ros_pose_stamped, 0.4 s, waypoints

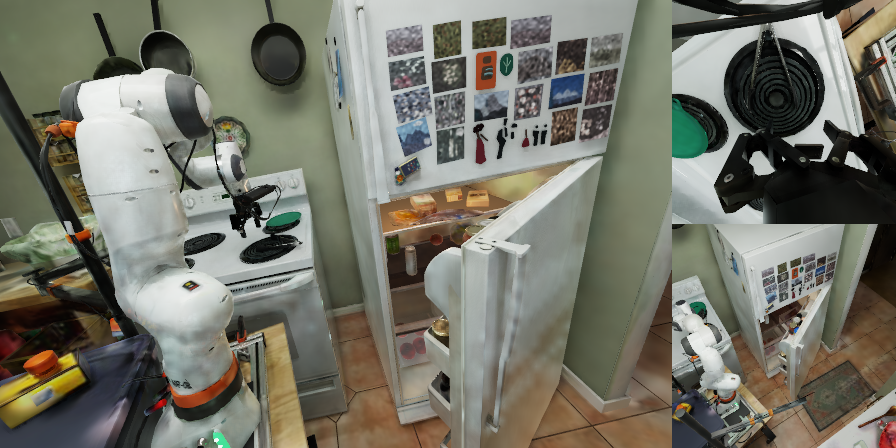R 112 557 94, -1 4 -100, -64 -77 -2, 88. Camera 200 -450 439, 23 90 -36, 94 -31 -16
pose: {position: {x: 0.1119, y: 0.5569, z: 0.0937}, orientation: {x: -0.940, y: 0.341, z: 0.010, w: 0.015}}
gripper: {position: 0.0878}

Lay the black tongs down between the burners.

pose: {position: {x: 0.2002, y: 0.5334, z: 0.0849}, orientation: {x: -0.942, y: 0.335, z: -0.001, w: 0.000}}
gripper: {position: 0.0877}
